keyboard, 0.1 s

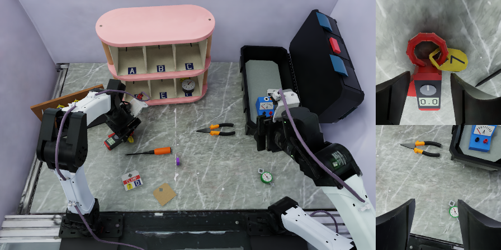R 238 677 390, -18 58 79, 98 0 22, 54. L -237 932 523, 17 98 13, 67 -2 -74, 51. Camera 961, 2 85 52, 100 -2 0

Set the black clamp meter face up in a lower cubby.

L> a1 r12 s4 i3 e1 l2
